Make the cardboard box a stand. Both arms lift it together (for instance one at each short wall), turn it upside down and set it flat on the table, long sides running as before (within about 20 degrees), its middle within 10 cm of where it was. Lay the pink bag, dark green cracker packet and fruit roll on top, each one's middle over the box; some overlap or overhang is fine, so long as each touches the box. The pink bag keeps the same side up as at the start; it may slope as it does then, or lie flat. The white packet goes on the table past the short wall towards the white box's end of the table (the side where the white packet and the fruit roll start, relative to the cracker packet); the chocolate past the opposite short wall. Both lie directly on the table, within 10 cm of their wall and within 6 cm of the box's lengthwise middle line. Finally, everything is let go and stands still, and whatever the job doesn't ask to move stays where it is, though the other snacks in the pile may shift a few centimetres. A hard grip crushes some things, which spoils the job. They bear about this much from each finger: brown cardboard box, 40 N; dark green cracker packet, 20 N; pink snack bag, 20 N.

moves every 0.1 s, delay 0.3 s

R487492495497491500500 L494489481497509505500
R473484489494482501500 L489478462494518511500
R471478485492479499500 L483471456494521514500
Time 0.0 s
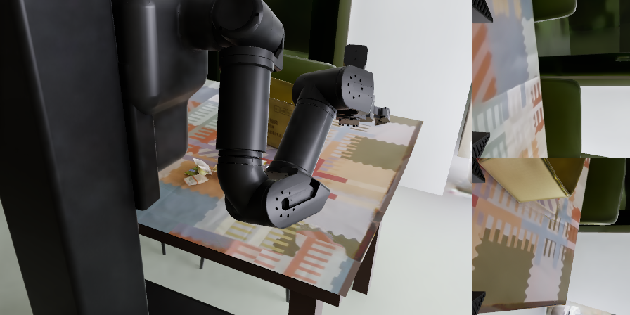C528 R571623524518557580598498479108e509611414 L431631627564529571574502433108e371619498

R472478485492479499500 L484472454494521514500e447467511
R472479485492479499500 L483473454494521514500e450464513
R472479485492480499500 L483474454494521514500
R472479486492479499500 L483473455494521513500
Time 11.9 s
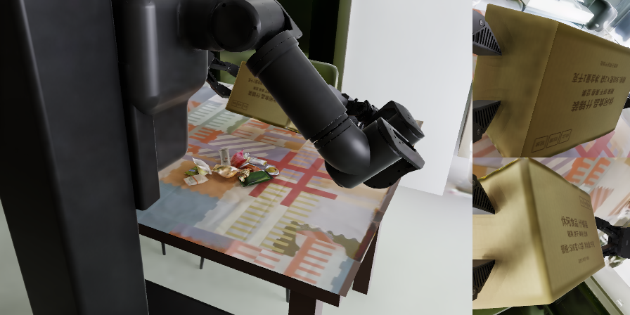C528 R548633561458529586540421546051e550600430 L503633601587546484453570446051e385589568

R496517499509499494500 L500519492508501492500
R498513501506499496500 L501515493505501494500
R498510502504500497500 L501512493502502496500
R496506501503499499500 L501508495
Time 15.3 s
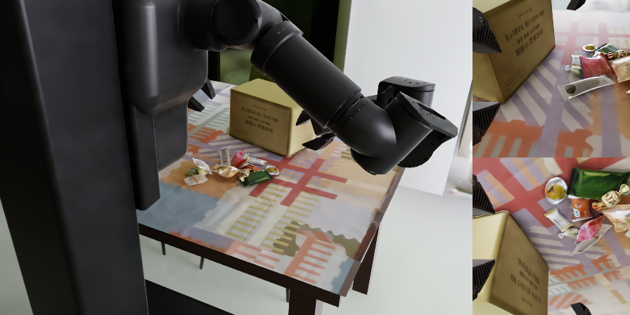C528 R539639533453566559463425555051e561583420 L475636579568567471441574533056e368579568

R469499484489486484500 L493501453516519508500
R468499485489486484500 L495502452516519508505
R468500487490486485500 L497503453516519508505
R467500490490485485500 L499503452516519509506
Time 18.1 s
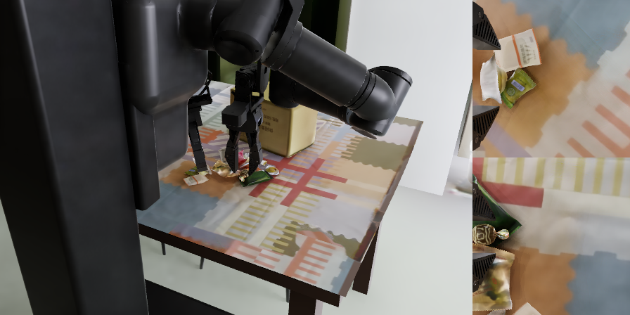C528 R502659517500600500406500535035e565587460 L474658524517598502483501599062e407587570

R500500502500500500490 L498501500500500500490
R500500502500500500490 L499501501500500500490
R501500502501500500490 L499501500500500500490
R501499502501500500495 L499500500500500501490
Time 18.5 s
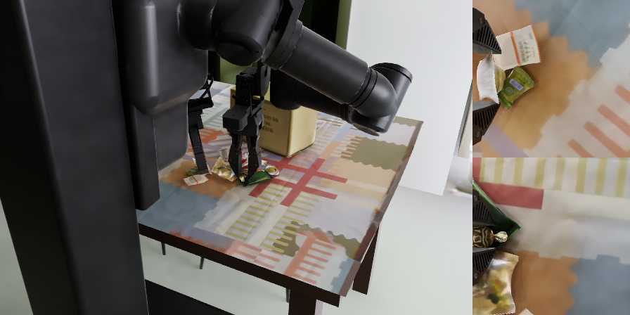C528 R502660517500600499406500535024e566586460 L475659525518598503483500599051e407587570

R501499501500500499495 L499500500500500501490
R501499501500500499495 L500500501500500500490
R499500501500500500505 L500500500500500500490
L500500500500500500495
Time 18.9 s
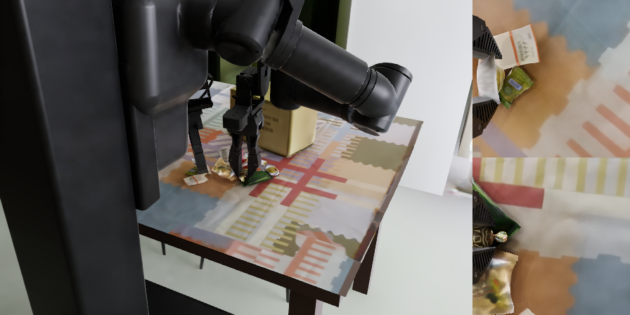C528 R503660517500600500407501535024e566586461 L474659524517598503483500599040e407587570

R500491500 L500491500500500500495
R500482500 L500482500500500500495
R501465501e510481506 L502465502500500499505
R501453501e513474508 L502452502e507469514
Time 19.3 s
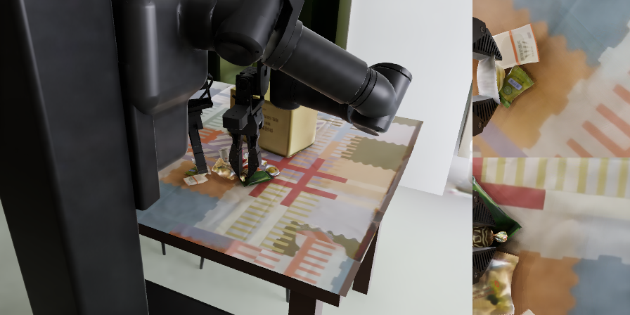C528 R502659517500600499406501535024e566585461 L474658524517599503483500599040e408586571

R503468503 L503468503e506475511
R502490503 L503489505
hold
hold
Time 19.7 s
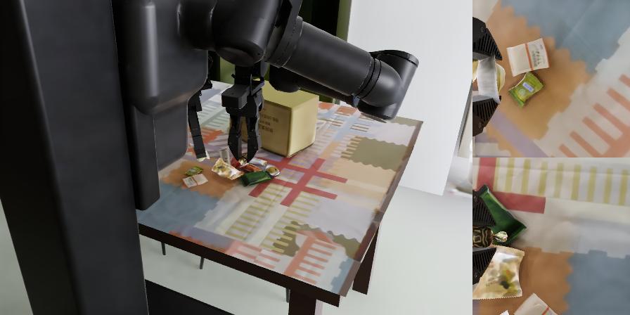C528 R502645517500600500406500535024e569580463 L474644524518598502483501598040e409580574

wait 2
R519495502502506501500 L482495516500494498500
R537491505504513503500 L464490533500488495500
R549493509504516503500 L463492546500486493500
R548497510504516503500 L469496550499486493500
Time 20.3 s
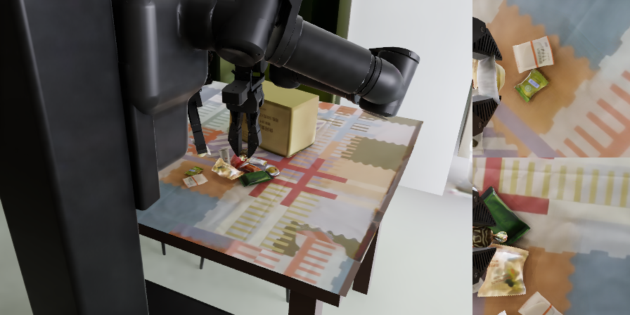C528 R504644518499600500407499538024e570577460 L472644527518598503480501598040e402577575

R549501512504516503500 L480499557499486494500
R548503513504516503500 L489501561500486494500
R547505516503516502500 L502504564500485494500
R546506518503516502500 L509505563500484494500
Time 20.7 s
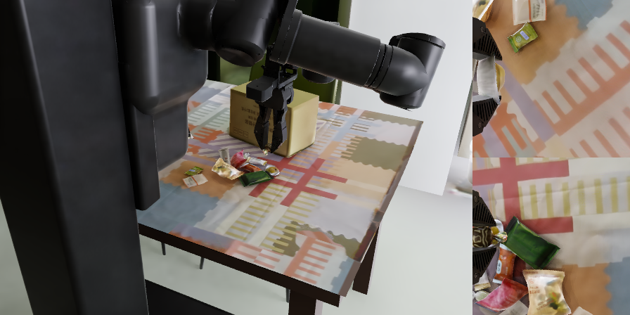C528 R523642523494600508419491557024e575568449 L459642547527596506462505592040e378572574

R543507521504516503500 L517507561500485494500
R542509523504516504500 L522508559499485494500
R539513526504516504500 L530509555499485494500e518514503
R536515529503516503500 L533511553499485494500e523517503
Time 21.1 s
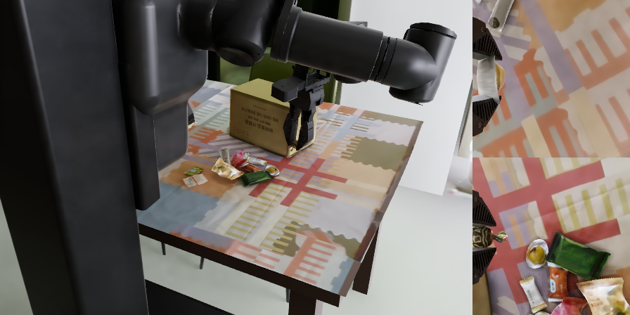C528 R541644531493599515434484573024e576564443 L463644572534593512444509583040e371570572

R526519528503515503500 L537514548498485493500
R519521527504513503500 L538515548499485493500
R511522518502508502500 L535517538499488495500
R505521512500503501500 L530518530499490496500
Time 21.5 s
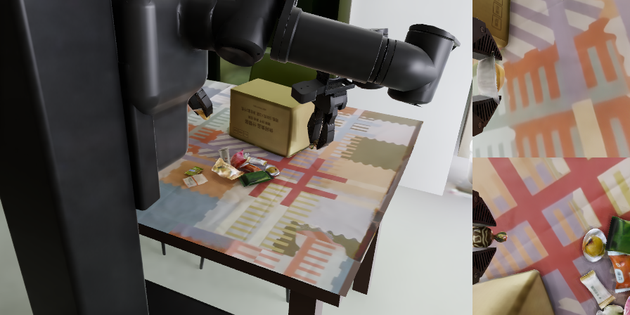C528 R555650542492597522453477585024e575566445 L476648594539590519430516569040e378574574

R501517507 L521518520500494498500
R499515504 L512518513
R499512501 L506515506
R498510499 L503512503
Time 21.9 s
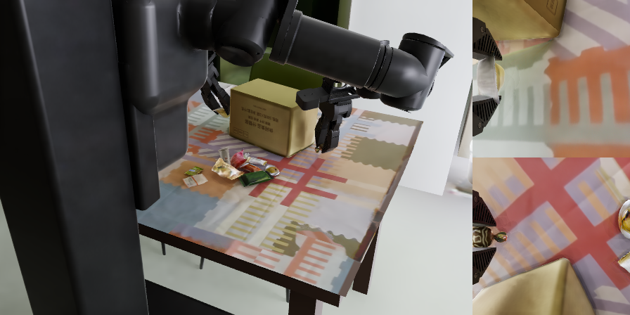C528 R559657548493597525460474588024e574570449 L489654607542587524422521559040e389577575

R498506499500500501520 L501507500499500500520
R497503499500500501520e498506500 L500504498499500500520
R498502499499500500516 L499501499500500501516
R498501500500500500506 L499501499500500501507
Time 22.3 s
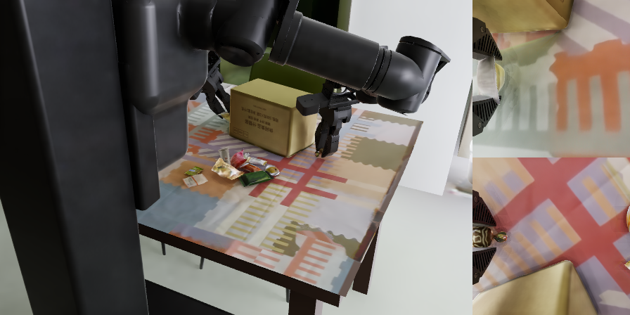C528 R559660549493597525460474588027e573572451 L491658609542587524422521559043e393579575

hold
hold
hold
hold
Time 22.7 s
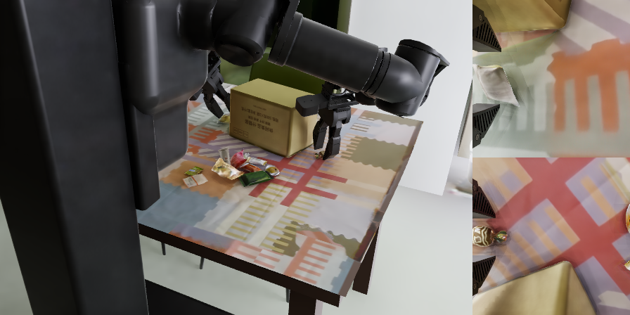C528 R558661549492596525460474588043e573573451 L491658609541588524422521559059e393579575

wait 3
R500491497 L494490496
R501483495 L488481492
R498471484498499502500 L473473480497494502500
R495463475495499503500 L460470468494489504500
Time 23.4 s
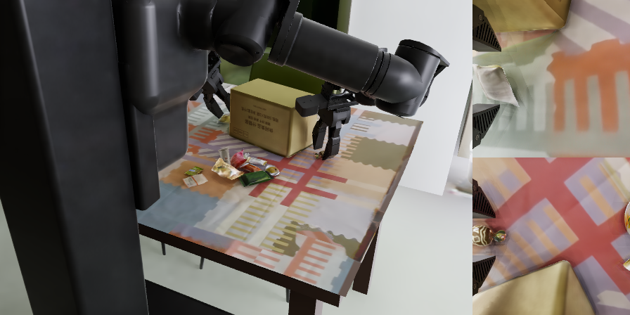C528 R558660548493597525460474588043e573571449 L490657608541588524422521559059e390578575

R486465468493499504506 L457475458492487506496
R475473464492499505506 L459481452492486507500
R464483465491499506508 L468485444491486507495
R458489467490498506505 L473488439491485507500
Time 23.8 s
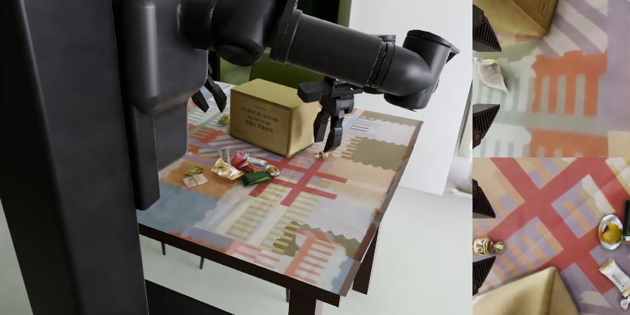C528 R555648538488598517460479589044e575566444 L475647597531592522413519545058e380577573

R451495472490498507506 L492492436491485507495e504521492
R448500476490498507500 L507496433490485507500e524527495
R445506481490498507506 L530502438490486506495
R443509485490498507505e494528516 L542507448491486507500
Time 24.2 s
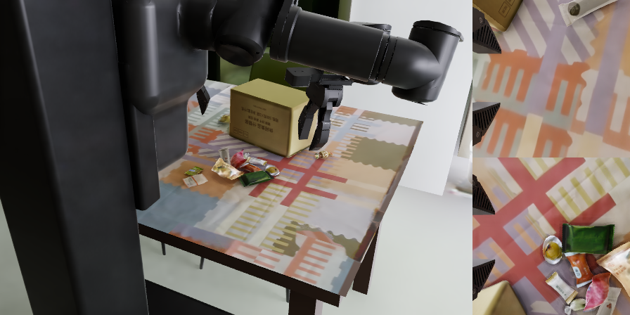C528 R540642525480598504461489591052e575563441 L464642574515597516403512521054e376580570

R450513488491498507505e492530517 L548515461491486507495
R456517492493499506500 L548521472491486507500e564507497
R474516495496499503500 L530521486495491504500e539495502
R484512496 L515515499
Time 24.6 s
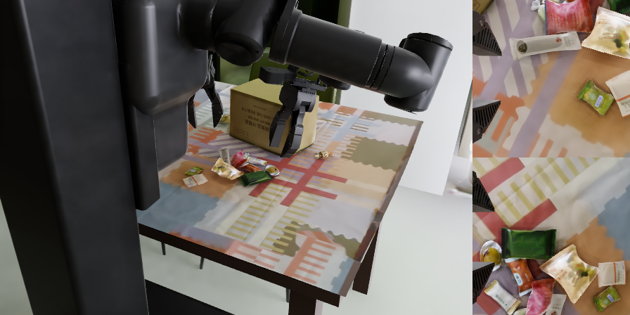C528 R519646518471595489460498591058e574569444 L480644553504600505400504499049e394590569

R494507499 L504509501
R497503500 L502503500
hold
hold
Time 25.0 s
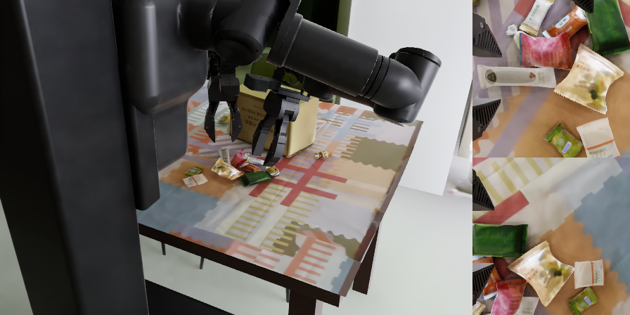C528 R512650517469594486459500591059e572575448 L488651549500600500400500491047e407591568

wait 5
R494514498 L500514500
R489527497 L500529500
R488527493 L497530499
R491521495 L498522499e502494504
R495514497500500500495 L500513499500500501495e504490507
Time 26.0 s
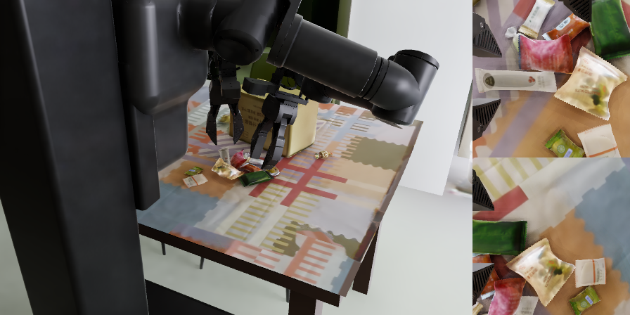C528 R510656517469594487459500591060e571577448 L489656549501600501400501491047e407591568

R496510497499500500495 L499508504501500501495
R498506497499500500490 L500504501500500500490
R500504497499500500490 L500501500500500500490
R501502498500501500490 L499501499500501500490
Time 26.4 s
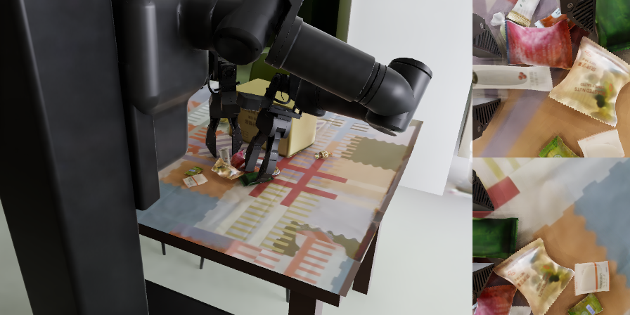C528 R508662516469594486459500591057e570580449 L488663549500600500400500491044e407591568

R501500499500500500490 L500500500500501500490
R501500499500500500490 L499500500500500500490
R501500500500500500490 L499501500500500500490
R501500500500500500490 L499501500500500500490
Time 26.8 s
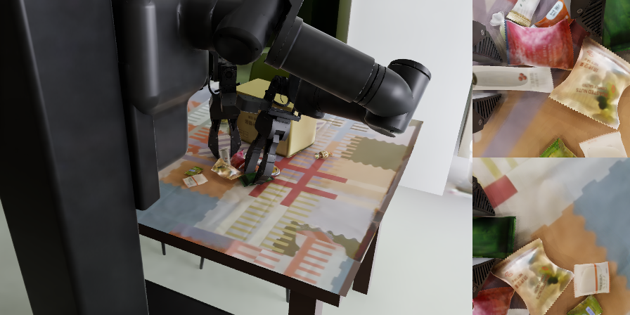C528 R507663515469594486459500591046e569581449 L489663549501600500400501492033e407591568

R501500500500500500495 L499501500500500500490
R501500500500500500495 L499501500500500501490
R501500500500500500495 L499501500500500501490
R503496495500500500505 L497497500500500500495
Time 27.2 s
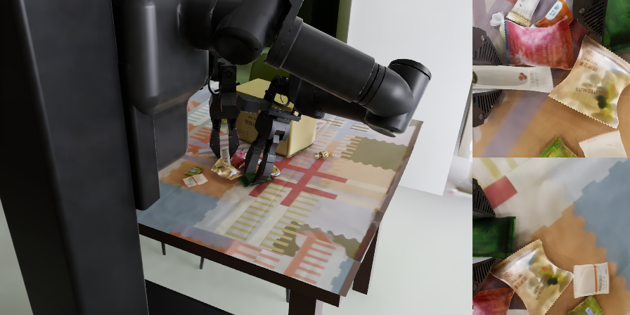C528 R507663515469594486459500591045e569581448 L488663549501600500400501491024e407591568

R505492490 L494493500500500500495
R503483493 L496483500500500500495e499486509
R500476498 L500474500500500500505e503480512
R499465502 L503463503
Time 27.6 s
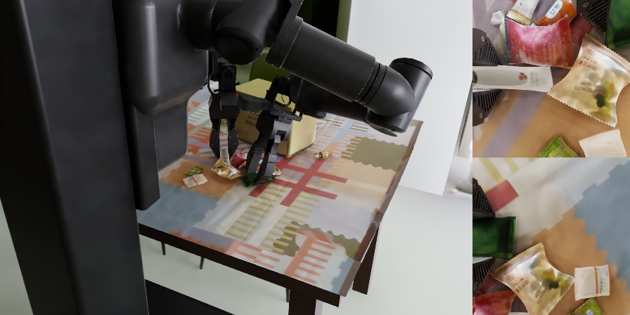C528 R509661513469594486459500591045e570579447 L487662549500600500400500491024e407590569

R500457502 L501458502
R501472503 L503471502
R501490504 L503489502e501489505
Le500493504
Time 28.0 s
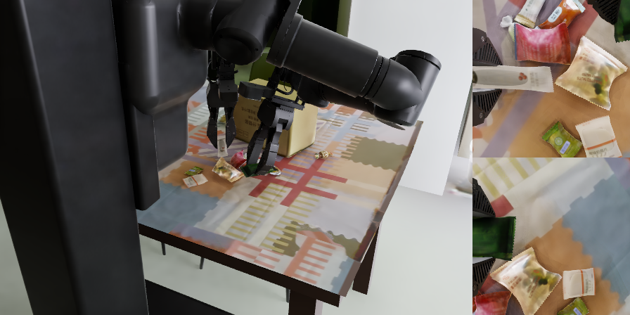C528 R509649512468594485459501591045e572575445 L486650548499600500400499491024e407584572

L500498502
hold
hold
hold
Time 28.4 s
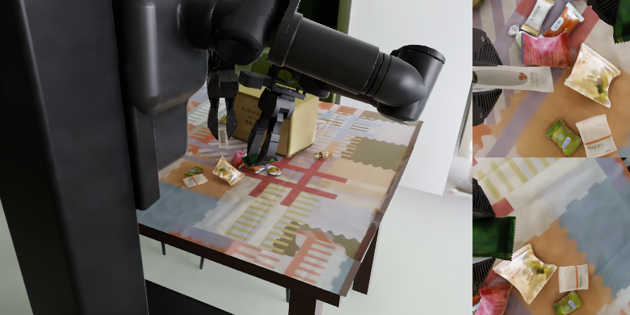C528 R509647512469594486459500591045e573573446 L487647549500600500400500491024e408580574

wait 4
R503477505501495499500 L502477504501503500500
R506453511502490499500 L504454508502506500500
R514447530505487499500 L514446521503507499500
R520454540505487499500 L518452529503507499500e513456512
R525463549505488499500 L522461539504505499500e514454510
R527468552504488500500e497492547 L524466547505506500500
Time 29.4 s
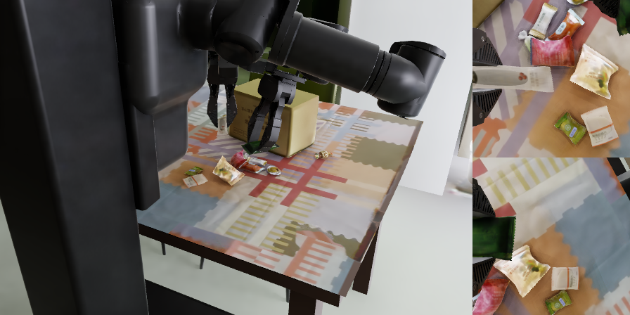C528 R511633516471594482447500585045e573572451 L488633552499600502400499499024e410573576

R527475554504488500500e499476550 L525475548504506500500
R530480555504488499500 L526479550503505500500
R532486556503488498500 L527486551503505500500e526472496
R532490556503488498500e483462558 L528491551503505500500e531472492
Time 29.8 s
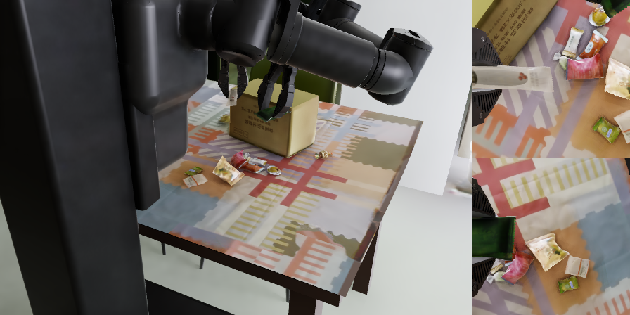C528 R521620535474595482432495573045e572568469 L497620569500600507400499509024e416560578

R528498548502491498500 L521499546503503501500
R525504541502494497500 L516506536502501501500
R516511527500497499500 L510512523
R511513517 L507514514
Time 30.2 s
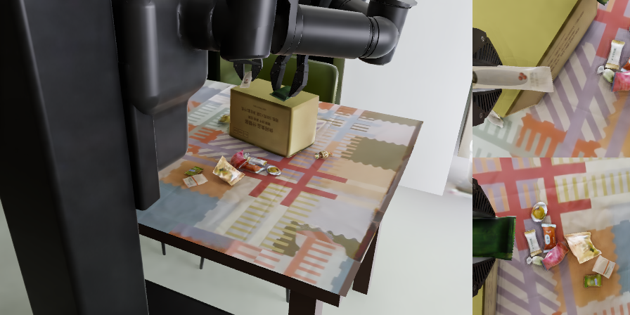C528 R532616556478596482421493560045e567558489 L507616587500600510401499517024e426552576

R507514508 L503514506
R503512503e496494506 L501513502e504497498
R501508500500501500520e500489502 L500508500499501500520e502494499
R504502499500500498520 L499502502501501501520
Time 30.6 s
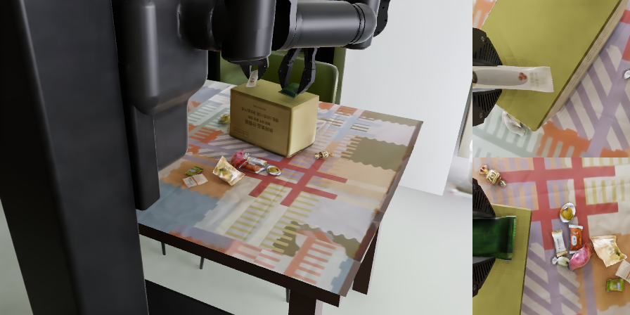C528 R536620564479596482419493558045e560554500 L510620594500599511401498517024e432551573

R503500499500500499516 L500500501501500500516
R502501499500500500506 L501500500500500500506
hold
hold
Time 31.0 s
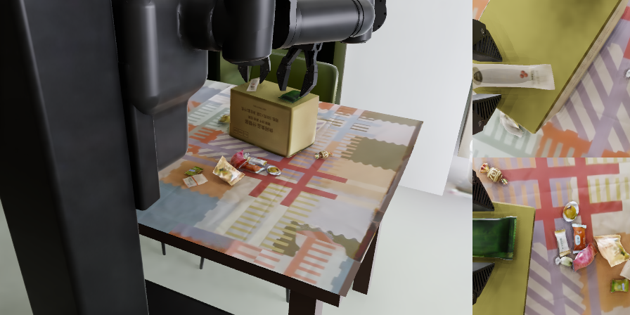C528 R536622565480596482419494558063e559553501 L510622594500599511402498517041e433551573

hold
hold
hold
hold
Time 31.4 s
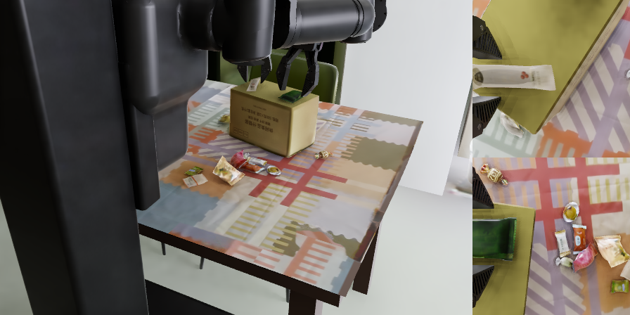C528 R537622564480596482419493558064e559552501 L510622594500599510402498517042e432550573

hold
R501494500 L499492496
R501488500 L497482492
R506479496 L491480474498498499500
R511472493e509476491 L485484457497495497500
R519474483e515474482 L481497445495495497505
R525479475 L481506442493494497505
R526488468 L482517444492493496506e475507507
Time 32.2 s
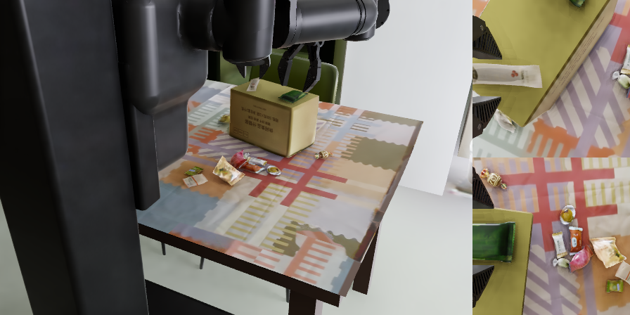C528 R538615563478596482419492558064e562549498 L507616585501600508401500512042e426549576

R525493467 L482522445493494496500e478510505
R526498466 L482528448493494497505
R525500466e513488470 L484532447492493497500
R524503466e511488472 L486538451492492498505
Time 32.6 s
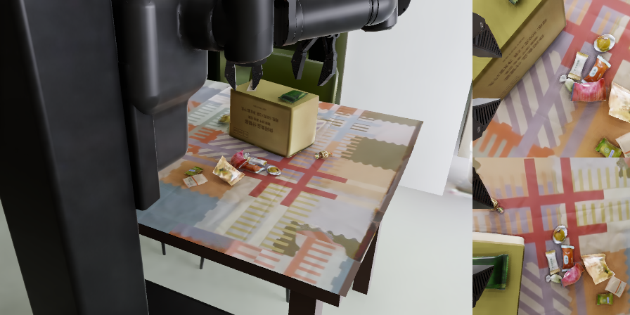C528 R548610551479596482419493558064e568543488 L501620563506600499400506501048e415552579

R525503466 L489542454492493497500
R520503473 L494545465493494497505
R514502480 L497545473494494498500
R508501488 L499532484496497500500
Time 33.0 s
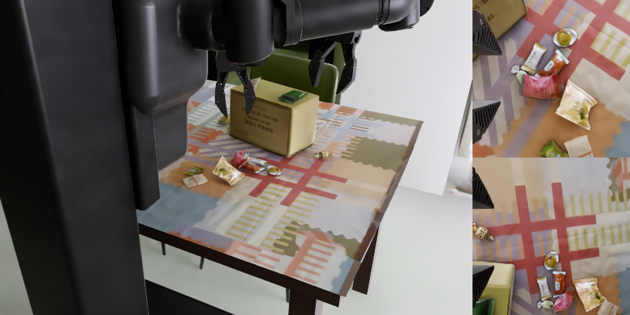C528 R558611537479596482419493558064e573541477 L497634544513599490401512489053e411561579

R506501491e500488496 L499520490e501518495
R503500496e499487500 L501509499e500510497
R504498499 L499504498
R501498501
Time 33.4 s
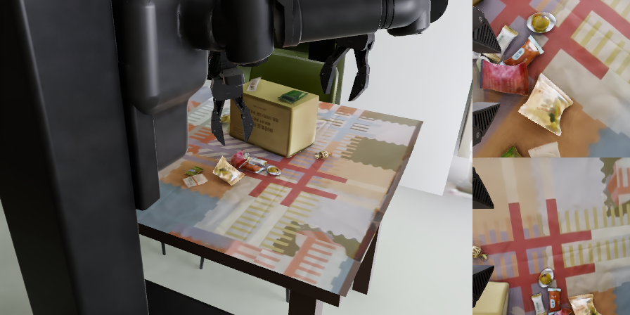C528 R562613531478596482419492558064e575540471 L497647537515598485402513484056e410570577

hold
R500499501
hold
hold
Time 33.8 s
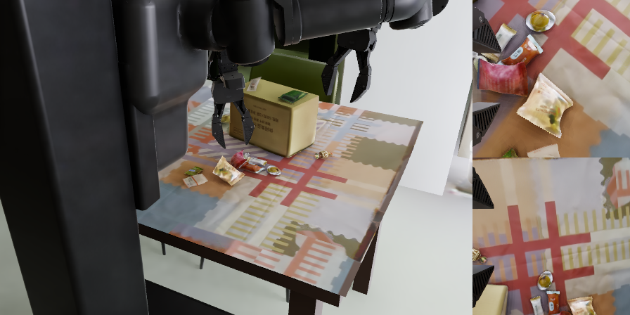C528 R563612531479596482419493558064e575538471 L496648536515598485402512484056e411573576

hold
L502514499
L504529498
L502530497
L501522497
L502514498501500500495
L501511497500500500495
L500506498500500500495
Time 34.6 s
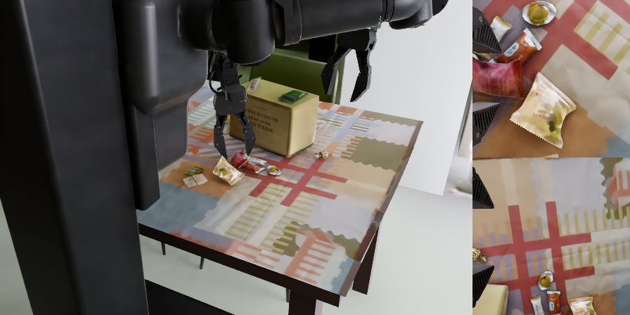C528 R563612531479596482419493558064e575538471 L498658536515598485402512484056e412576575

L500502500500500500490
L500500500500500500490
L500500500500500500490
L500500500500500500490
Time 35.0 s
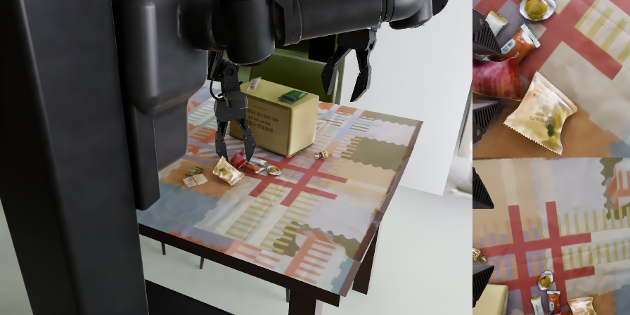C528 R563612531479596482419493558064e575538471 L498661535515598485402512484050e413578574

L500500500500500500490
L500500500500500500490
L500500500500500500490
L500500500500500500490
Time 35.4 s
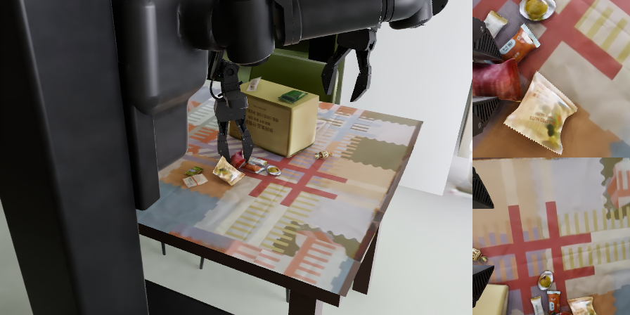C528 R563612531479596482419493558064e575538471 L498661535515598485402512484037e413578574

L500500500500500500490
L500496502500500500495
L499492505500500500495
L499482505501500500495
